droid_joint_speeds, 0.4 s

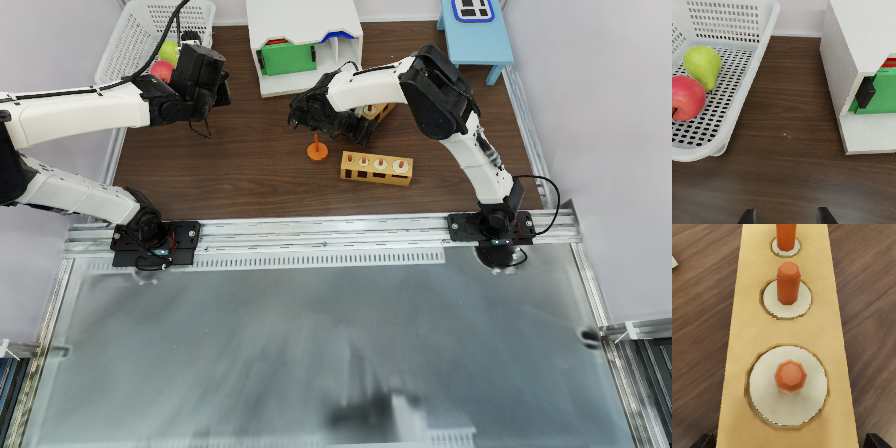R joints 60 136 102 -67 43 105, 306 -107 27, 52 -47 -71, -65 -76 2, 75. L joints -44 73 44 -15 -43 -32, 317 255 171, 85 12 -51, 13 -99 -2, 30. Camera -291 -23 746, 39 -1 -92, -3 -100 0

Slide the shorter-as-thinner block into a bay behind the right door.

[0.00, 0.01, 0.00, 0.00, 0.00, 0.01, 0.76, 0.00, 0.00, 0.00, 0.00, 0.00, 0.00, 0.66]
